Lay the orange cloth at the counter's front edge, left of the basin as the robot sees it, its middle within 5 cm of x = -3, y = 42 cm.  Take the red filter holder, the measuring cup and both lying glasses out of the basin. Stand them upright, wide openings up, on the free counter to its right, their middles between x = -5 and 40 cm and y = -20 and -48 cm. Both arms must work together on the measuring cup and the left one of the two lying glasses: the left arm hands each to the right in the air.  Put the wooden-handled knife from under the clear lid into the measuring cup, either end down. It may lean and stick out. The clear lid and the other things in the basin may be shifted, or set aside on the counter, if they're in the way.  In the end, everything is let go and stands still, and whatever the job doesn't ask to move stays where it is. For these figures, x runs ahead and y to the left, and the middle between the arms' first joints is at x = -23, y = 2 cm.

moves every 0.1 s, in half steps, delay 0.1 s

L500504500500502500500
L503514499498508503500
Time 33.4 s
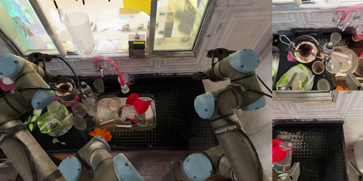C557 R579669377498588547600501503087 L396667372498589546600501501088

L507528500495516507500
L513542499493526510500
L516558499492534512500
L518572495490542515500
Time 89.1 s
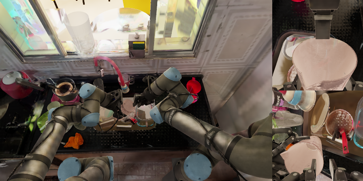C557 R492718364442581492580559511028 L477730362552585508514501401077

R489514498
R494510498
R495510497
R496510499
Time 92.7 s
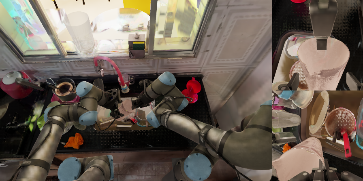C557 R488725363443582492581558510003 L474724362551585508514502401088

L485474497
L485474497
L487476498
L488478499
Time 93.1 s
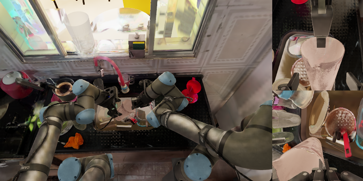C557 R488725363443582492581558510003 L471720361551585508514502401088

L489480498
L494488498
L498494499
hold
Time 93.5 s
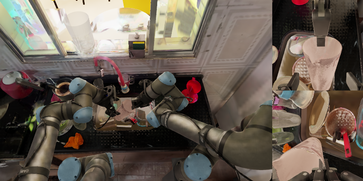C557 R488725363443582492581558510003 L470717361551585509514502401088

hold
L497500501
L484506499503508507500
L465514495506518516500
L444522490508528527500
L427524486507536532500
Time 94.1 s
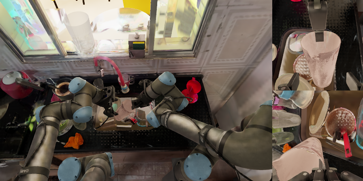C557 R488725363443582492581558510003 L465719360545589507504506400088

L412524483507544536500
L403520479504550539500
L395514476501554542500
L393508475498556542500
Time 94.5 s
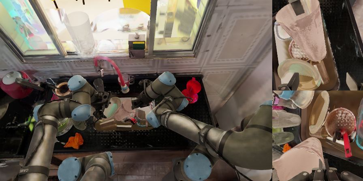C557 R488725363443582492581558510003 L447723356523597499472506404088

L393502475494556537500
L400496475491552535500
L411490478490546529500
L426488481489540526500
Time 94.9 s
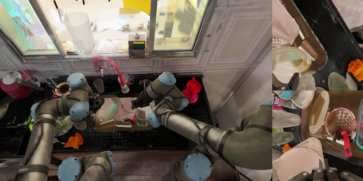C557 R488725363443582492581558510003 L429723352498600491442492419088

L444490483490532518500
L464492490492520512500
L485496494497508505500
L496498499
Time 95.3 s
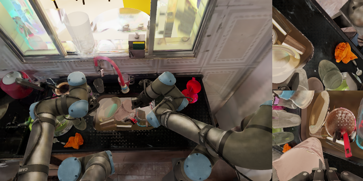C557 R488725363443582492581558510003 L421721350488598487432482429088

hold
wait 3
R515504517501506496498
R553514563500518486498
R616526621502534470498
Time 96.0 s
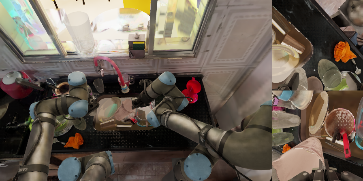C557 R490725367445583495583555507003 L421721350488598487432482429088

R682534659499546456498
R735532659496552446498
R765524636490552444498
R765512597487546448498
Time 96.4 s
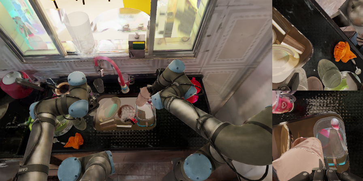C557 R529731395473596505594527478003 L421721350488598487432482429088

R728504560486536457498
R653500528489522473498
R569500509494510488498
R516502501
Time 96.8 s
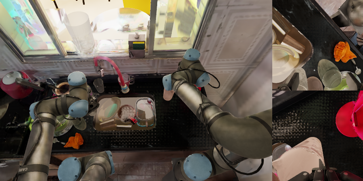C557 R561731402494600501592506461003 L421721350488598487432482429088

R500502500
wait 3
R500506500
R500510500
R500512500
R501512498
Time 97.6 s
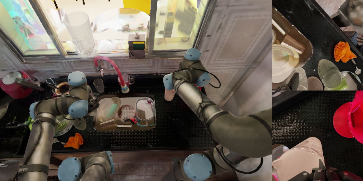C557 R561732403494600501592506461003 L421721350488598487432482429088

R501510498
R501510498
R501510498
R501510498
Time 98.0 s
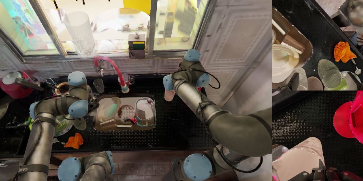C557 R561733402494600501592506461003 L421721350488598487432482429088

R500508500
R500506500
R500506500
R501506498
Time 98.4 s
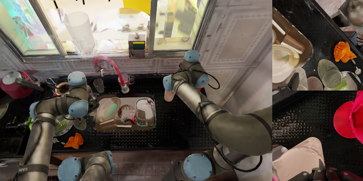C557 R561734403494600501592506461003 L421721350488598487432482429088

R501508498
R501508498
R501508498
R501506498
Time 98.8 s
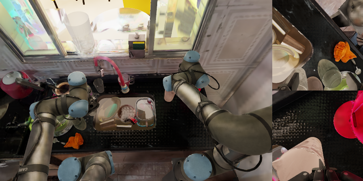C557 R561735402494600501592506461003 L421721350488598487432482429088

R501506498
R500508500
R500508500
R500506500
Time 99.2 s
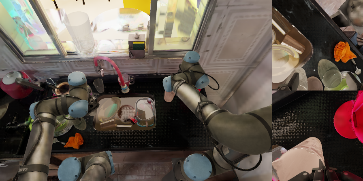C557 R561736403494600501592506461003 L421721350488598487432482429088

R501504498
R501504498
hold
hold
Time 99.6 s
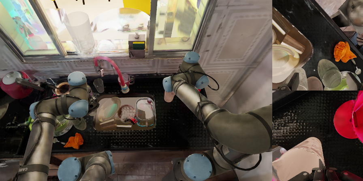C557 R561737402494600501592506461003 L421721350488598487432482429088

hold
R500500500498500499524
R500500500498500499524
R500488500500500500523
R500478500502500501511
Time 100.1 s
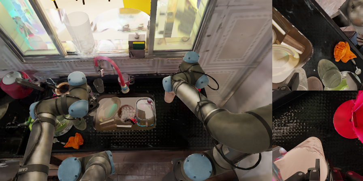C557 R561737402494600500592505461027 L421721350488598487432482429088

R502468501
R502466501
R503466499
R502466497
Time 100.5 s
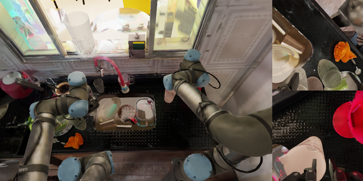C557 R561732402494600501592506461026 L421721350488598487432482429088

R501468491
R501470488
R500472483
R499474480
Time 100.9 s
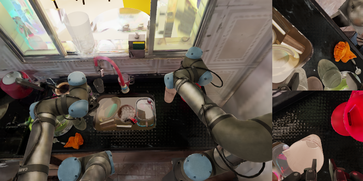C557 R561727400494600501592506461026 L421721350488598487432482429088

R499476477
R500480476
R500480478
R499482480
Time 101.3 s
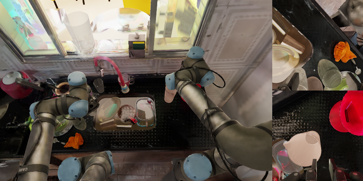C557 R561723396494600501592506461026 L421721350488598487432482429088

R499488487
R500494493
hold
hold
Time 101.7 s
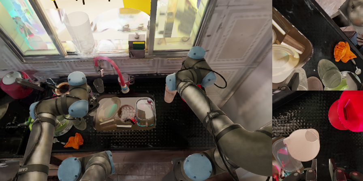C557 R561722395494600501592506461026 L421721350488598487432482429088

R489504498
R461514497499498497500
R419532495501496496500
R379548489502492494500
R347564475503490492500
R324572456506488492500
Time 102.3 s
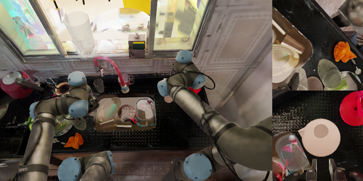C557 R542729393497600502594503465026 L421721350488598487432482429088

R313578437507488493500
R310578416508486496500
R318578397508486496500
R333574383509488497500
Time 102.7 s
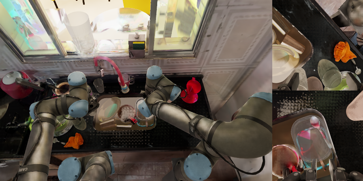C557 R507743379500600507596501473026 L421721350488598487432482429088

R356568377509488497500
R381558380508490498500
R408548393507490500500
R434536416506494502500
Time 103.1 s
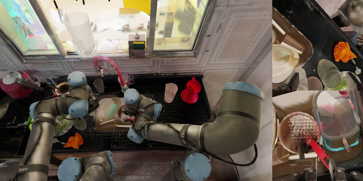C557 R484754357501599512598502480026 L421721350488598487432482429088

R461522447503496502500
R483510476
R496504495
hold
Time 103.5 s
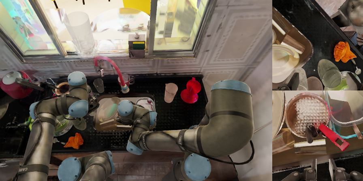C557 R479757350499599514598503482026 L421721350488598487432482429088

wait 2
R501510503
R498520506
R499528509
R498528511
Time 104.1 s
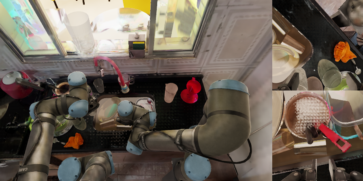C557 R479760351499599514598503482026 L421721350488598487432482429088

R499528509
R499528509
R500528507
R500530507
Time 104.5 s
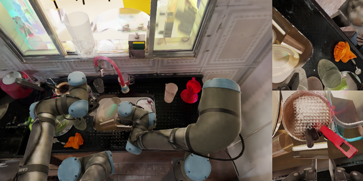C557 R479765353499599514598503482026 L421721350488598487432482429088

R504528508
R509526508
R516516511
R523508513
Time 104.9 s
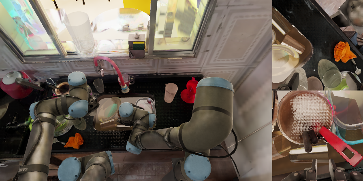C557 R480769354499599514598503482026 L421721350488598487432482429088

R526502515
R526498515
R524498514
R527498514
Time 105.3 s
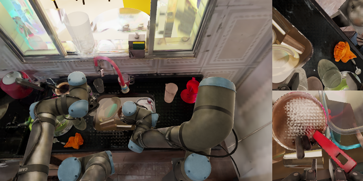C557 R485770357500599514598503482026 L421721350488598487432482429088

R525498513
R526498515
R523498516
R525498517
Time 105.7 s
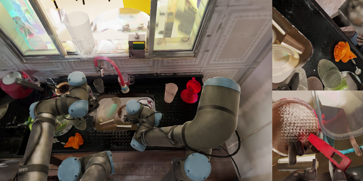C557 R490770360500599514598503482026 L421721350488598487432482429088

R522498518
R522498520
R521498522
R522498520
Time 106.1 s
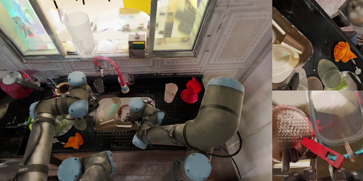C557 R494770363500599514598503482026 L421721350488598487432482429088

R520498521
R518498520
R511498515
R507498515
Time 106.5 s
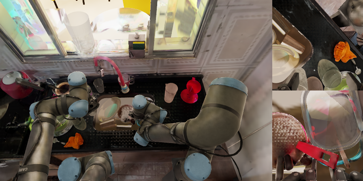C557 R497770366500599514598503482026 L421721350488598487432482429088

R507498515
R509500518
R506500512
R505500511
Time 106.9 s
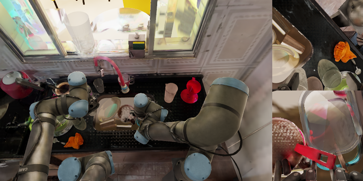C557 R499770368500599514598503482026 L421721350488598487432482429088

R503498509
R505498513
R505498511
R506498509
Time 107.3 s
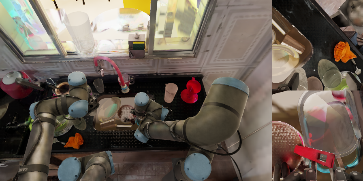C557 R500770370500599514598503482026 L421721350488598487432482429088

R503490502
R504482498
R502478489
R499480487
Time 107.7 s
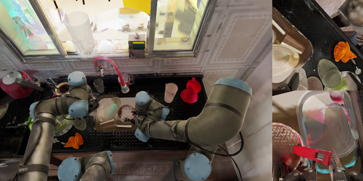C557 R501767370500599514598503482026 L421721350488598487432482429088

R498490489
R498494496
hold
hold
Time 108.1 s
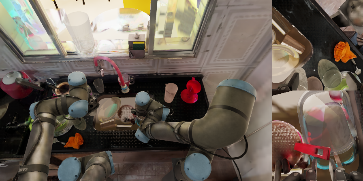C557 R501766369500599514598503482026 L421721350488598487432482429088

hold
R506502495498494499500
R523508477492480497500
R544516457485464494500
R556520444481454496500
R555520445481456496500
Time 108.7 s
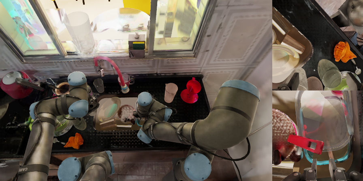C557 R507768363500600506600500500026 L421721350488598487432482429088

R538514458486468500500
R518506481493484500500
R506502495
hold
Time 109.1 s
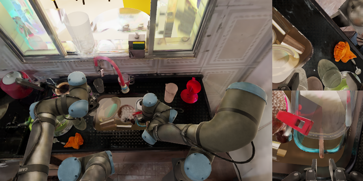C557 R512770358500600500599500514026 L421721350488598487432482429088

hold
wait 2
R500508500
R499518502
R499526502
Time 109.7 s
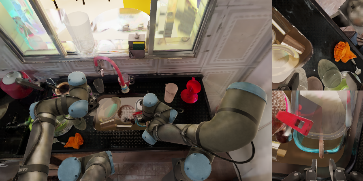C557 R512771358500600500599500514026 L421721350488598487432482429088

R499526502
R500518500
R500516500
R500518500
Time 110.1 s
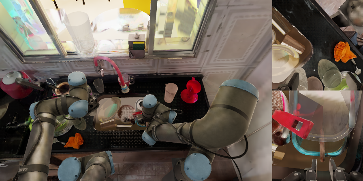C557 R511775358500600500599500514026 L421721350488598487432482429088

R500520500
R500514500
R500510500
R500512500
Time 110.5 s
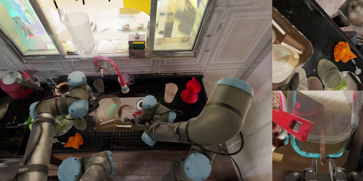C557 R511777358500600500599500514026 L421721350488598487432482429088

R502514501
R503514499
R503510499
R501510498
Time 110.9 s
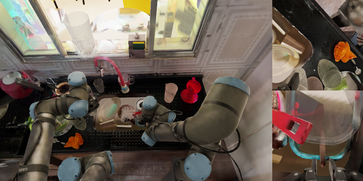C557 R511779358500600500599500514026 L421721350488598487432482429088

R500510500
R500510500
R500508500
R501508498
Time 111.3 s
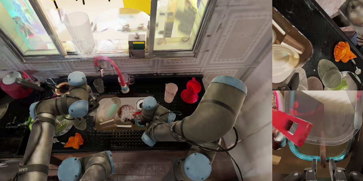C557 R511781358500600500599500514026 L421721350488598487432482429088

R501508498
R501508498
R500508500
R500508500
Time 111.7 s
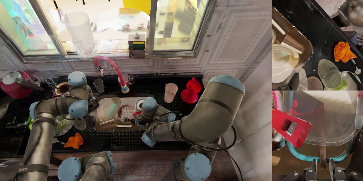C557 R511782358500600500599500514026 L421721350488598487432482429088

R501508498
R501506498
R501506498
R500506500
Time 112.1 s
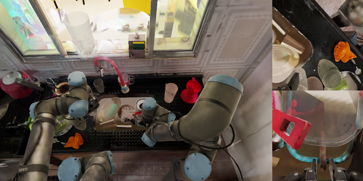C557 R511783358500600500599500514026 L421721350488598487432482429088

R500506500
R501506498500500500474
R501506498500500500474
R501506498500500500475
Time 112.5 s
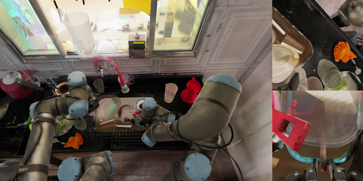C557 R511783358499600500599500514012 L421721350488598487432482429088

R500504500498500499488
R500504500498500499489
R501502498498500499489
hold
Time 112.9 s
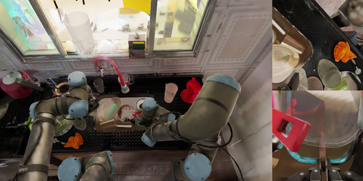C557 R511784358500600500599500514012 L421721350488598487432482429088

hold
R500494493497500498490
R502486487492502497490
R501478481487502498490
R500474483486502500490
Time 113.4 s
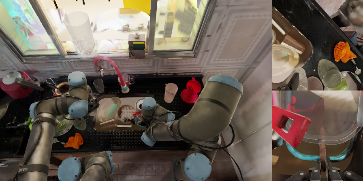C557 R512782356501600496599500514012 L421721350488598487432482429088

R499474484484500499490
R497472486485500497490
R499472487484500499490
R498470489484500499490
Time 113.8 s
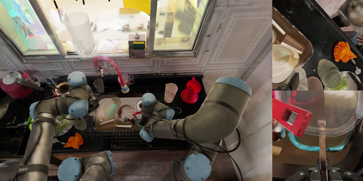C557 R512777353502599486599500514012 L421721350488598487432482429088

R500472490482500498490
R498470489481500496490
R500472486480502498490
R499472484480500498490
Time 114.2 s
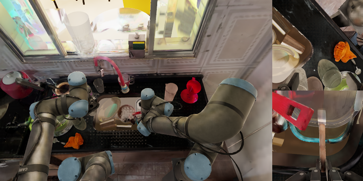C557 R512772351504596474599500513012 L421721350488598487432482429088

R500474483481500499490
R500474483482500498490
R501476481482500498490
R499476480482500498490
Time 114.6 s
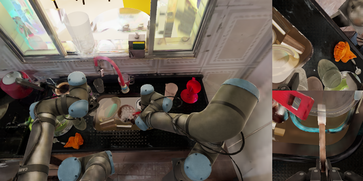C557 R512767348505593463599500513012 L421721350488598487432482429088

R499478480484498499490
R500480478485500497490
R500478478487498498490
R499478477487500498490
